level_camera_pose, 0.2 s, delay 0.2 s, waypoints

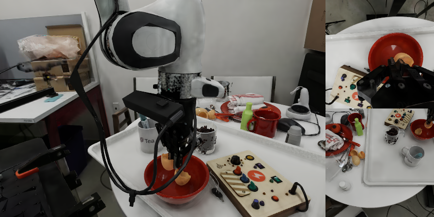R 10 291 361, -10 99 -8, -65 0 76, 7. Camera 396, -3 39 92, 100 7 0
R503573340490599492435500576007

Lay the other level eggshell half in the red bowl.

R501582337490599491433500575000
